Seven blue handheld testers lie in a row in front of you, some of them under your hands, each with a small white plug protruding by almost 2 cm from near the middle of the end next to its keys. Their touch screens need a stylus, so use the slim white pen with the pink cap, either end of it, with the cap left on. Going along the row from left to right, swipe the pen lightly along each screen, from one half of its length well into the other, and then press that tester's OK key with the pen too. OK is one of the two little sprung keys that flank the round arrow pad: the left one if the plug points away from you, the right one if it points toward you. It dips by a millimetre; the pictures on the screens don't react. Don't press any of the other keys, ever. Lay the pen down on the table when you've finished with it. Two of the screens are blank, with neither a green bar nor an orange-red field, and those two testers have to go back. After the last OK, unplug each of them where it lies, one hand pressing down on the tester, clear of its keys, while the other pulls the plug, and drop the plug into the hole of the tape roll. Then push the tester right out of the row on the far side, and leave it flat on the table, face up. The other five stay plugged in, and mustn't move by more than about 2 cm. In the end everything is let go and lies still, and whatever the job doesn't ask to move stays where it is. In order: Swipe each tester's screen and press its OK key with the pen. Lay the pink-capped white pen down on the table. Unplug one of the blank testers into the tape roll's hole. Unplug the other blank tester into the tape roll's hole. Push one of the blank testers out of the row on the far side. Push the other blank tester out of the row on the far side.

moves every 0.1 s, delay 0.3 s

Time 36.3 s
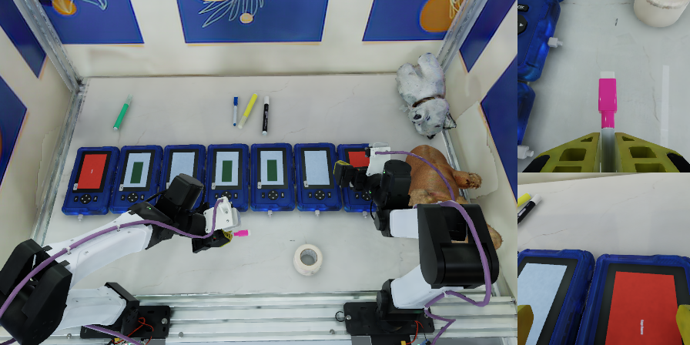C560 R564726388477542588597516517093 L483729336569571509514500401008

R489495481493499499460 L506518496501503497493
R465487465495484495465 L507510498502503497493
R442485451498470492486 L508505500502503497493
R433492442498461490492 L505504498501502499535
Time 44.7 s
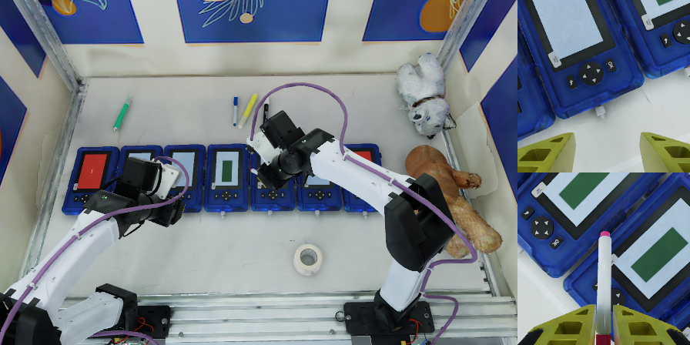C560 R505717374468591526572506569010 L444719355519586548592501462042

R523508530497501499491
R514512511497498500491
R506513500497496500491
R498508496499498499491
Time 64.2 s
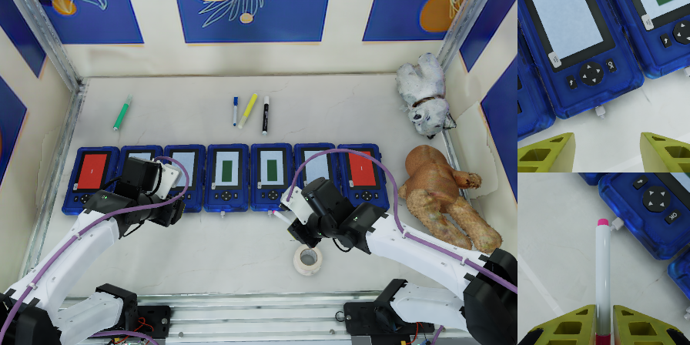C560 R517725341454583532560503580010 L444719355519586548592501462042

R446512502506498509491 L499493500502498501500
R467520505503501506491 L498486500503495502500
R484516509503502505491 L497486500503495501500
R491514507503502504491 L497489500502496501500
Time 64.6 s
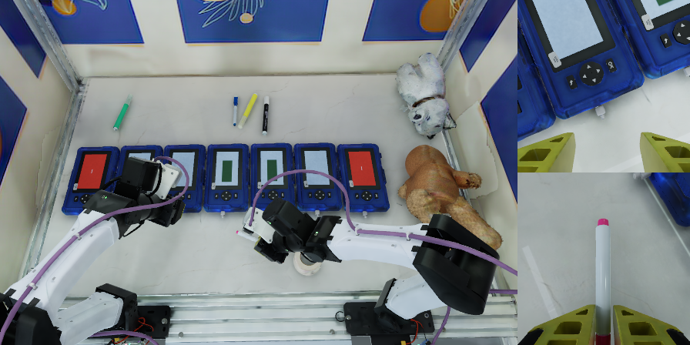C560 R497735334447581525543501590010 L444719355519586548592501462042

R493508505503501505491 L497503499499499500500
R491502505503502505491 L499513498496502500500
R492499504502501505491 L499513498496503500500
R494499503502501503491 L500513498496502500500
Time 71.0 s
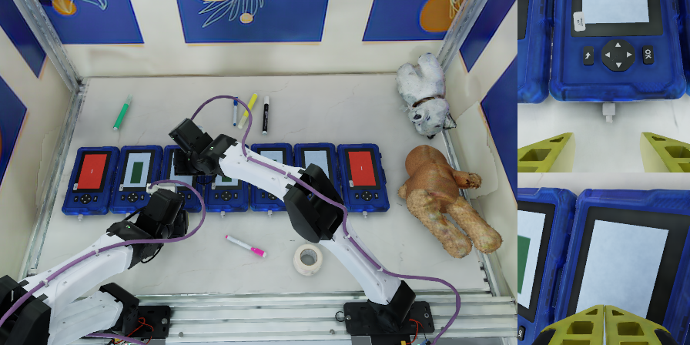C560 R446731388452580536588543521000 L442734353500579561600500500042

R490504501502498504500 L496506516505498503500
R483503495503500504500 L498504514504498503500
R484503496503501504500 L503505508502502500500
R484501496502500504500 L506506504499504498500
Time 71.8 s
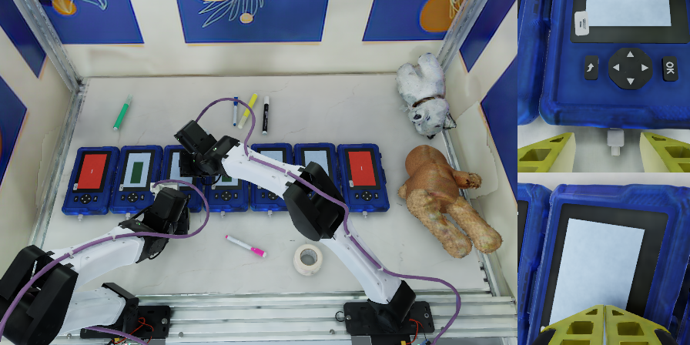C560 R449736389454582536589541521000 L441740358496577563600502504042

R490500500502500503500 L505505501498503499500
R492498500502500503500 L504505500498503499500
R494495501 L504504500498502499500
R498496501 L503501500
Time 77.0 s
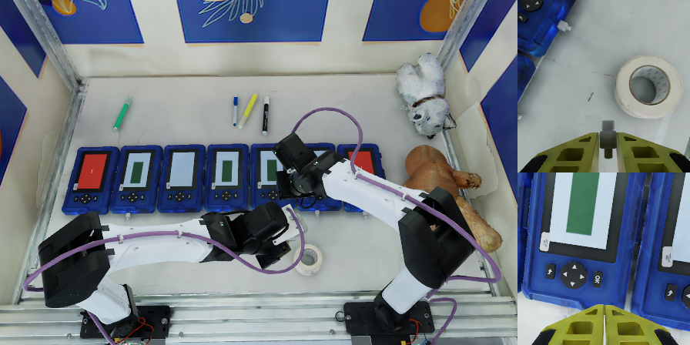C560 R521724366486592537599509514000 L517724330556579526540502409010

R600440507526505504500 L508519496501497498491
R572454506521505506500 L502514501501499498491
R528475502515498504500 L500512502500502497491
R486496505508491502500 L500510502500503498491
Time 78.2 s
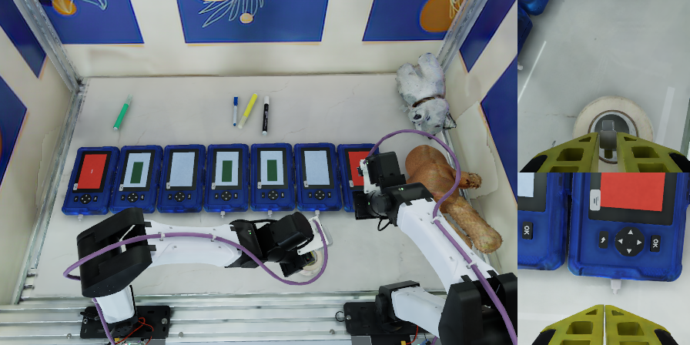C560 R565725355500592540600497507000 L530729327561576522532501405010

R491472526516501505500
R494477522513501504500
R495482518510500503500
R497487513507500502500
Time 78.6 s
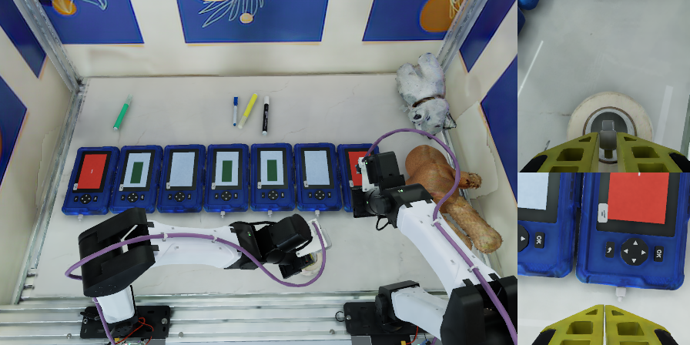C560 R563723357498589545600498508000 L530731326561576521531501405010

R498492507504500501500
R499496503
hold
hold
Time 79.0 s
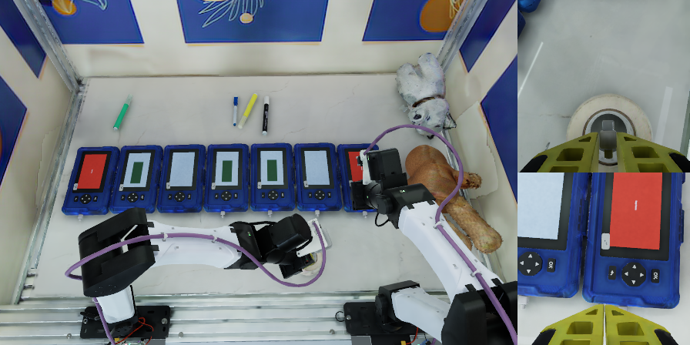C560 R562718362496585553600500507000 L530731326562576521531501405010

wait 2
L499500500500499501519
L499500500500499501519
L499500500500499501515
hold
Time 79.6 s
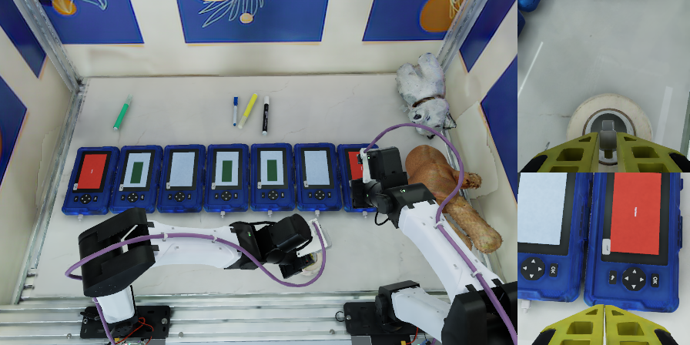C560 R562718362496584554600500507000 L530731326562576521531501405011

hold
hold
L495503500499499503500
L492506498499499505500
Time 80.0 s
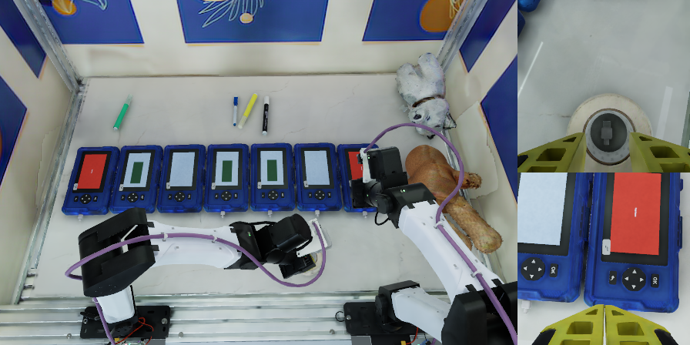C560 R562718362496584554600500507000 L530731326562576521531501405027

L492486501497497503473
L493465504495494500473
L494450523492484495489
L496437542490475490500
L488455559485466492500
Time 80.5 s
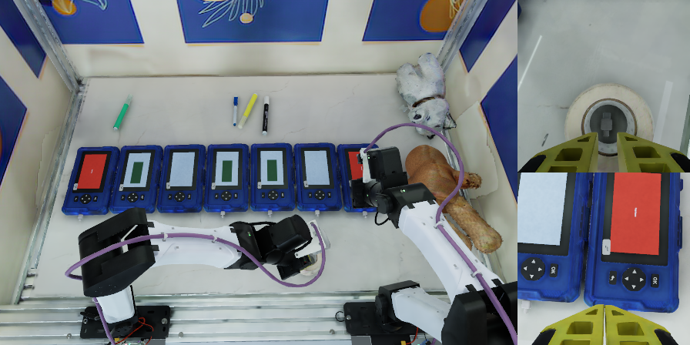C560 R562718362496584554600500507000 L528732325558579520532500405006

L480481563481462497500
L478497561479460500500
L481508559479458502500
L489509554479458503500
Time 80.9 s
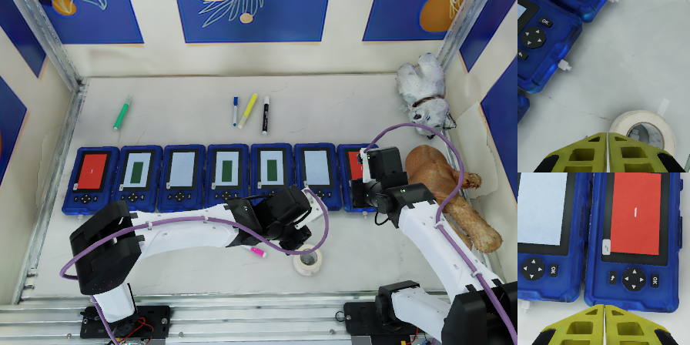C560 R562718362496584554600500507000 L526720340556578528554490417000

L494504552479458502500
R500501499499502501500 L506499557483461500500
R501501499499504502500 L513498562485464500500
R495499496501508503540 L520503563490471499500
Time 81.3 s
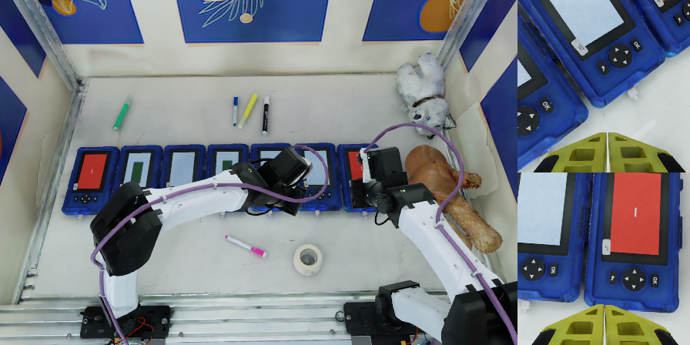C560 R562718362496584554600500507000 L523722361543584532583477449000

R488498493503511503540 L522508560494476498500
R468504489504509505528 L514515540497484499500
R455513485504508506500 L509518524499490499500
R451528480501503505500 L498522504497498502500
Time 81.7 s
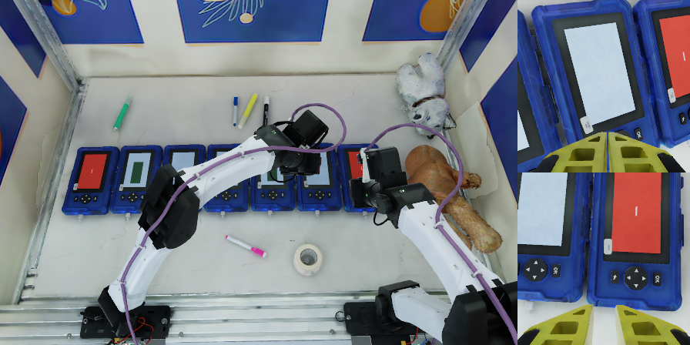C560 R560717362496583555600502505026 L533721384538586535593468480000

R453538479501501504500 L497521498496503502500
R474544485499503501500 L497514498498504501500
R490546490497505498500 L497511499498503501500
R502535498499508498500 L499506501
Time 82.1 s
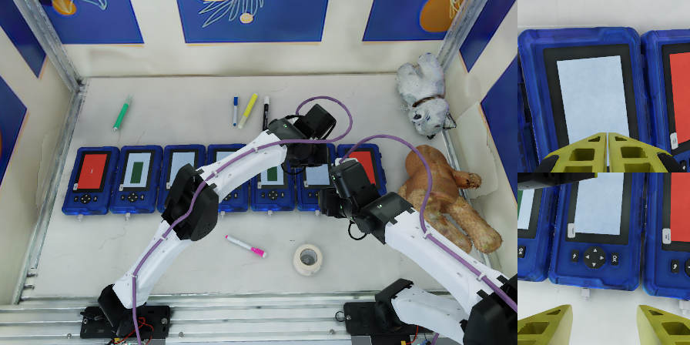C560 R543719356489582557599508509041 L537727391536586536593466489000

R505525502501507498500 L502500503
R504516503503505499500 L502500503
R505513503502504499500 L502500503
R506513501501503498500 L502499503
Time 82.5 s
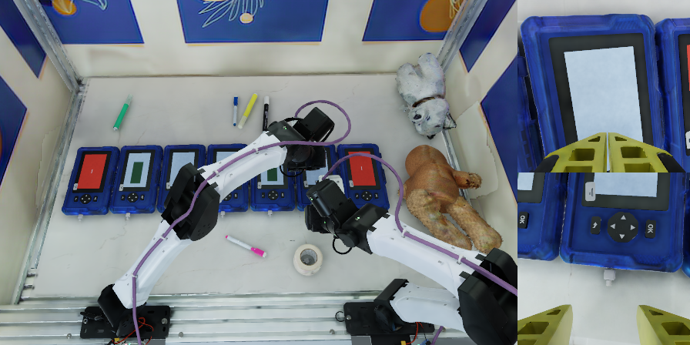C560 R537729351489584553599507509041 L536730390534588534594468488000

R506513500500503498500 L502499503
R507514499500503497500 L502500502
R507514499500503497500 L502500502
R506511499500502497500 L502500501
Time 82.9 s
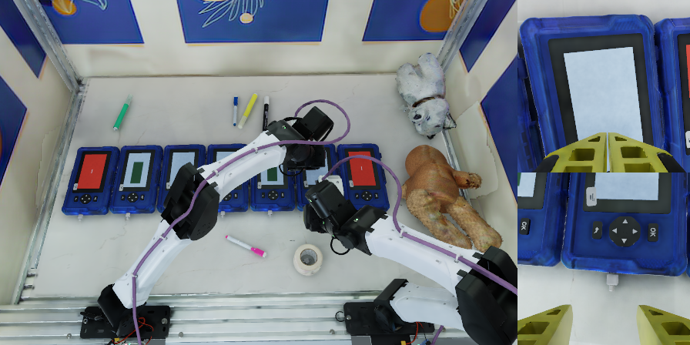C560 R537729352489583555599509507041 L536730390535588533594468487000

R503506500
hold
L501497501
L501497501
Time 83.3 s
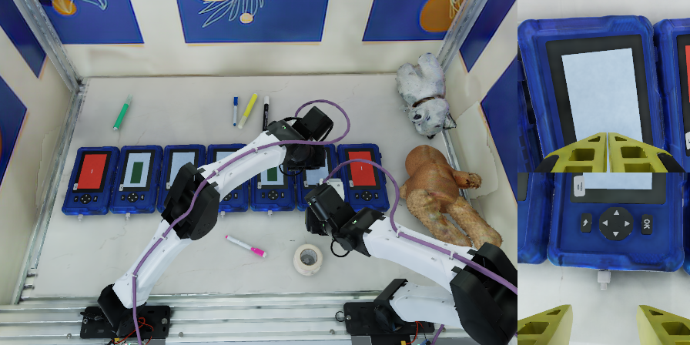C560 R538732352492583555600506505041 L536731390535588533594468487000

L501497501
hold
hold
hold
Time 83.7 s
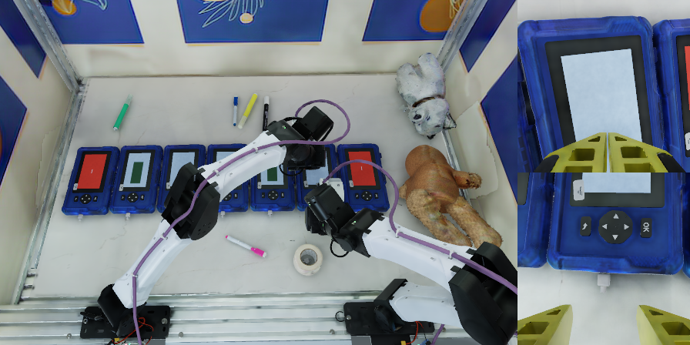C560 R538732352492583556600506505041 L536730391535587534594467487000

hold
R499505503500501499500 L500492500502500498500
R498511506501502498500 L501483502503500496500
R498515510502503497500 L503488498504497497500
R497514512504503498500 L505491494505495498500
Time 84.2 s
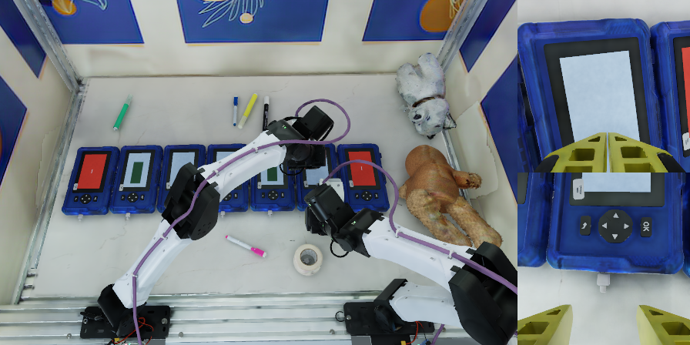C560 R538733352492583556600506505041 L537730391536587534593467487000

R498510515505502498500 L503493494504495498500
R498507516506501497500 L503487497505496498500
R498504514505501498500 L500495500503499498500
R498502512504500499500 L495508503500502500500
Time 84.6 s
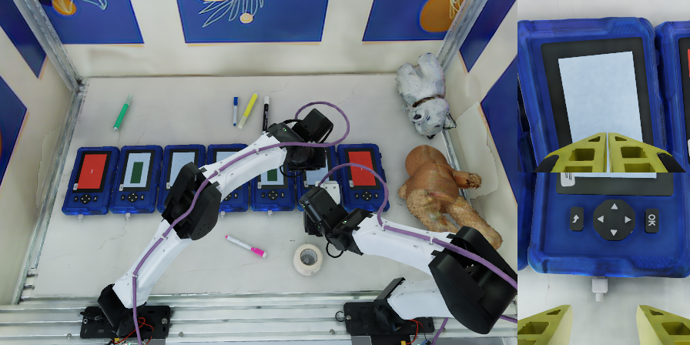C560 R538739353497584555600501503041 L537733391536587534593466488000

R498500507504501500500 L493508502
R498500504503502501500 L496503500
R499500503 L496503499
R500500502 L497503497
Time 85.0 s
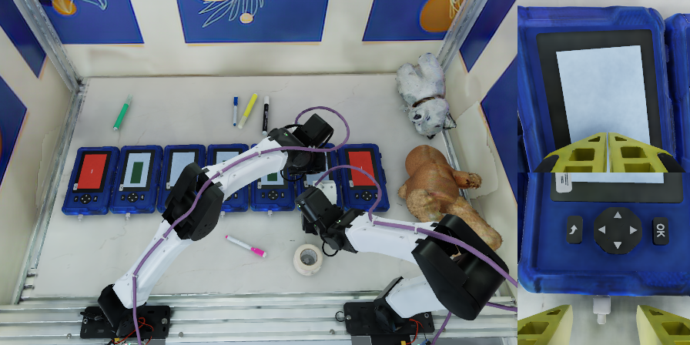C560 R538741356499582557600500501041 L537736391536587535593466488000

R500499502 L497503497
R500499502 L497503496
L497502497
L498498498
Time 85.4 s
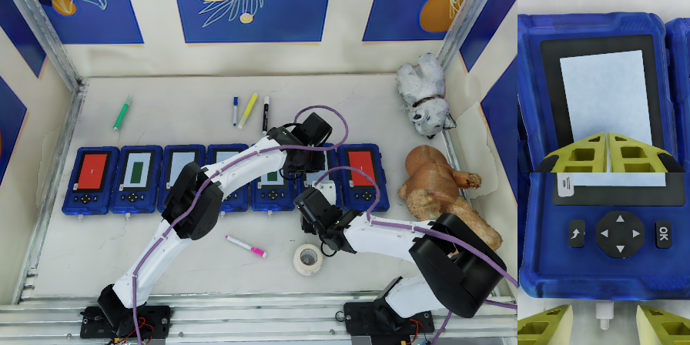C560 R537742357500581558600500501041 L537736391536586535593466487000

L499496499
L499496499
L498497499
L498496499
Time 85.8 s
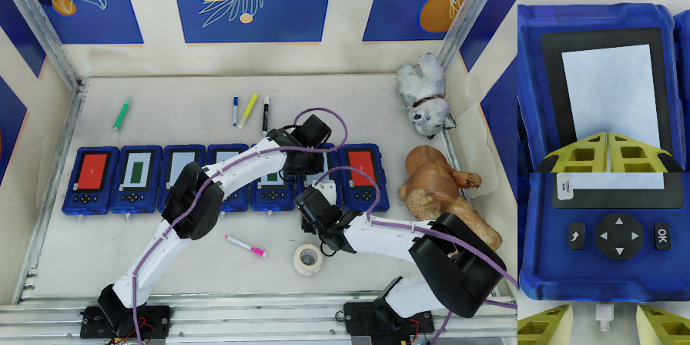C560 R537741357500581559600500500041 L537738391536587534593467487000

L498497499
L498497498
L499497498
L499497499
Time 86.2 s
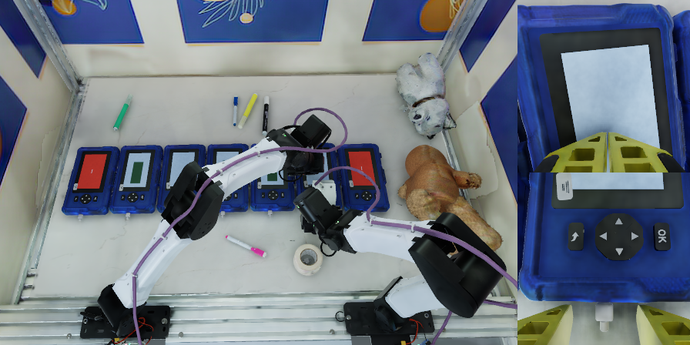C560 R537741357500581559600500500041 L537738391536587534593467487000

L499497499
L499497499
L497502497498500502500
L494508494497500503500
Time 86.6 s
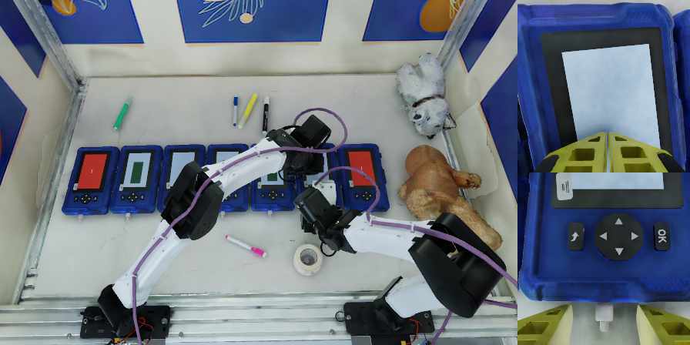C560 R537742357500581559600500500041 L537738391536587534593467487000

R500500500500500500460 L495507494497500503500
R500500500500500500460 L495507495498500502500
R500500500500500500480 L495507495498500502500
R499499500500500500491 L496507495498500503500
R500499500500500500491 L497507497498500502500
R500499500500500500491 L497507497498500502500
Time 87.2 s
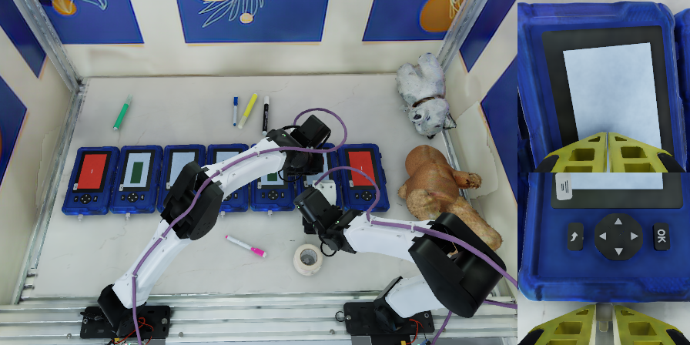C560 R537742357500581559600500500010 L536738390536587534593467487000

L498507497
L498506498
L498506498
L498506498
R504508490495499498491 L498506498
R509517479490497495491 L498506498
R512522472486496494491 L498506498
R516528465482496492491 L498506498
R513512462484496493491 L498505498
R511497458485496494491 L498505498
R508479460490497496491 L498505498
R503462471497499500491 L498505498
R503453479499501500491 L501472500501500499500
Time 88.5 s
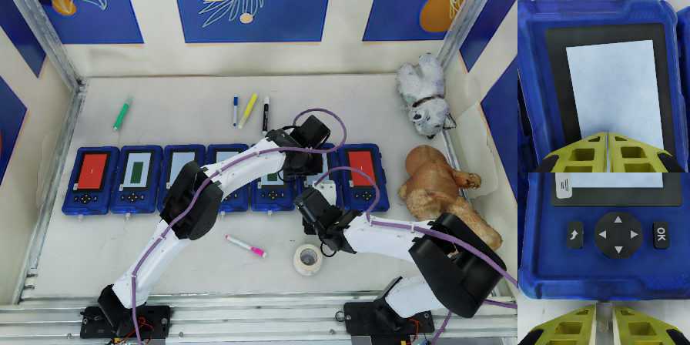C560 R537742355501582558600499501010 L536738390536587534593467487000

R508452480498502497491 L503439502504500496500
R501462463492496497491 L500428501506500494500
R491472447486489499491 L501423502509500491500
R485488439483485499491 L475435493510498494540
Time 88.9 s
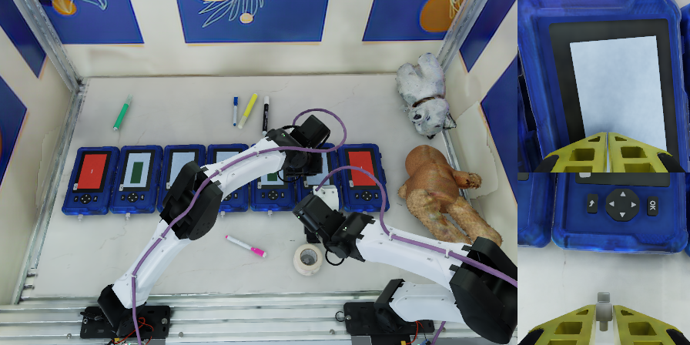C560 R536731347497583555600500504010 L534737389533589532594469487000

R484500439482484498491 L452442489512496497540
R492516450484489497491 L435452486514494500540
R497525461487494498491 L436454496519494499517
R502527476491499498491 L438460500521493501509
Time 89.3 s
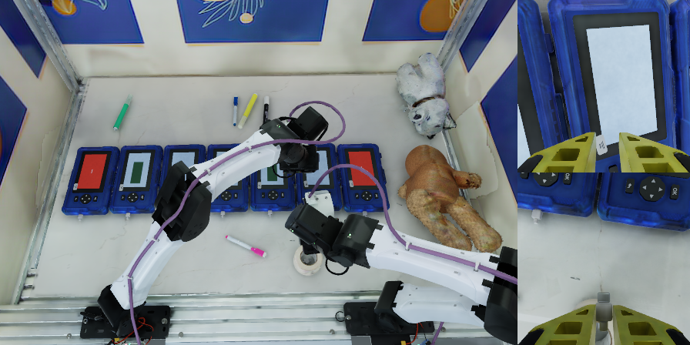C560 R529722335490587549598502517010 L527728383529591528596473489026

R506528484493500497491 L438466499521493503500
R504518494497501498491 L436471495519494505500
R503510501501502499491 L432476490517494507500
R502507501 L431478490517495508500
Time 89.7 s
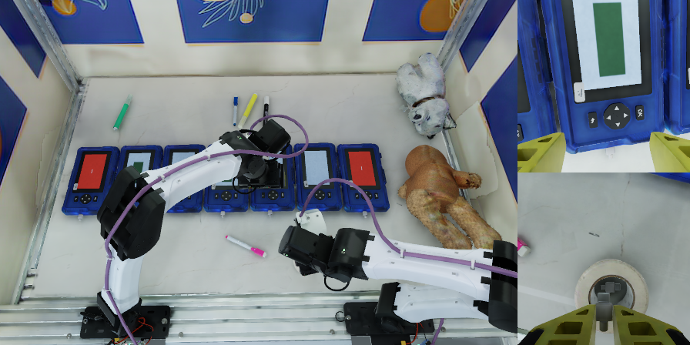C560 R528727325489591540597501525010 L500724371517594529598484493055

R503506500 L431480489517496508500
R504505499 L433483494519498507500
R504505499 L436485499520499505500
R505505499 L446493503519498499500
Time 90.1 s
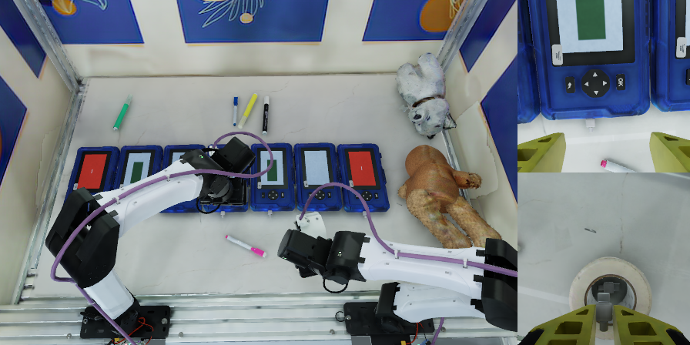C560 R528730325489591540597501523010 L475724361504594533600497497055

R505505499 L457499506519497493500
R505504499 L473507509516498494500
R503502499 L486512510513500495500
R502501499 L501510517511502495500
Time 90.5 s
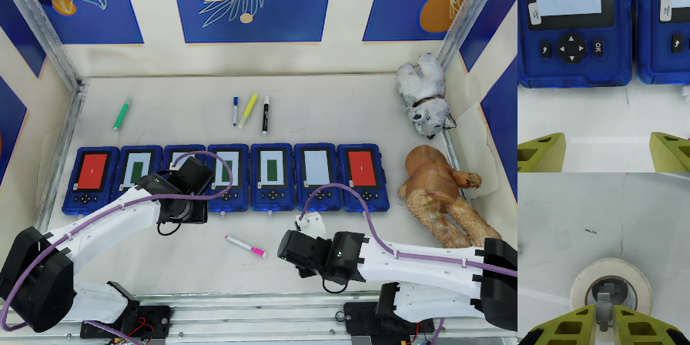C560 R528730325489591541597501523010 L451727352495593536600505500055

L507508520510503495500
L512498525512502494500
L513493525512502494500
L512489524512501494500
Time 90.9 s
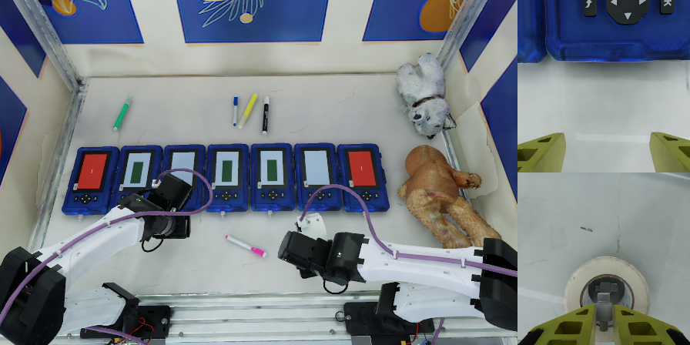C560 R528731324490591541597500523010 L442735346493593535600507501055

L511489523512500494500
L510489522512500495500
L510489522512500495500
L509490520511500495500
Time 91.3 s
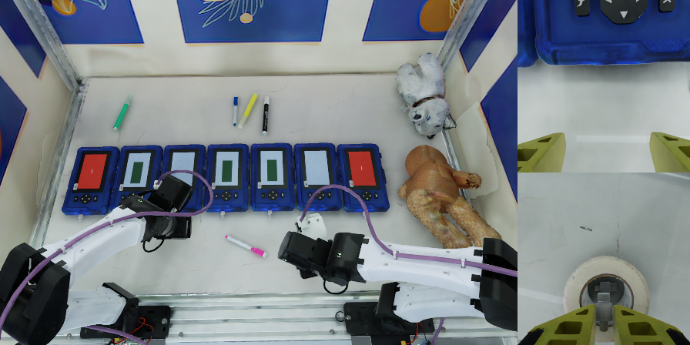C560 R528731324490591541597500523010 L442737347494593535600506500055

L507491517509500496500
L505492514508499497500
L503493510506499498500
L502494507504499499500
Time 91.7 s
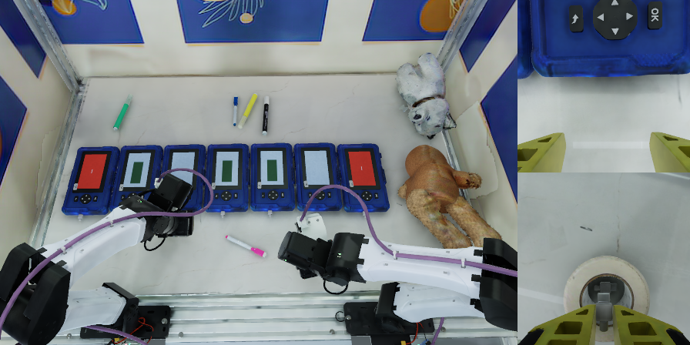C560 R528731324490591541597500523010 L444736350497592539600504500055

L500496504
L499497502
L499498501
L499498501
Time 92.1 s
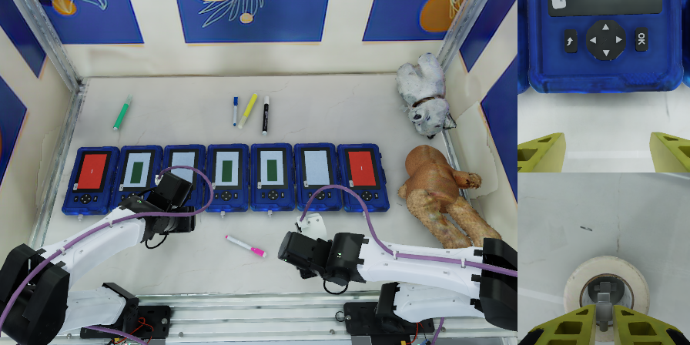C560 R528731324490591541597500523010 L445735352499590543600501500055

hold
hold
hold
hold
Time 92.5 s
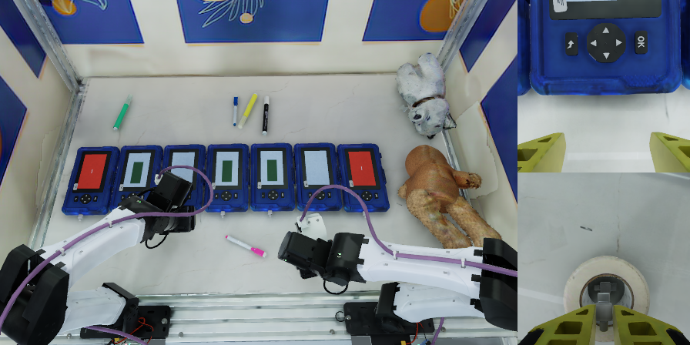C560 R528731324490591541597500523010 L445735353499590544600501500055

hold
R500500500500500500519
R500500500500500500519
R499500500500500500516
hold
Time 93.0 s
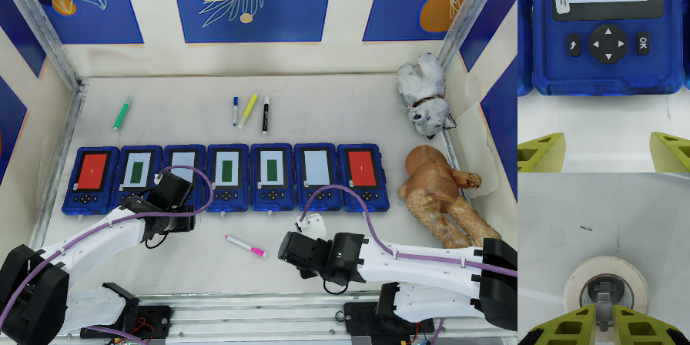C560 R528731324490591541597500523011 L445735353498590544600502500055

hold
hold
R504501499500500498500
R507502498499500497500
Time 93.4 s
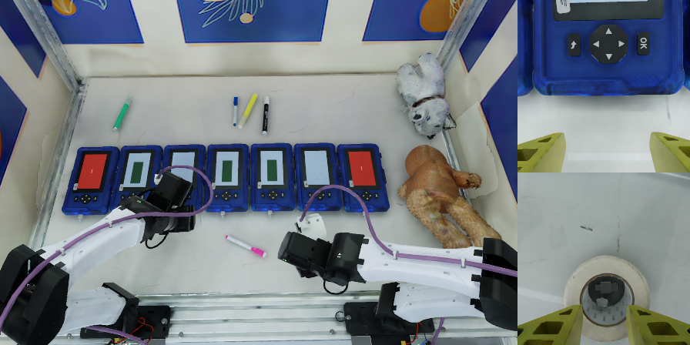C560 R528731324490591541597500523028 L445735353498590544600502501055

R504488500498497498527
R500473502497493500527
R501463520498496504515
R499456537498500509500
R505468559500506510500
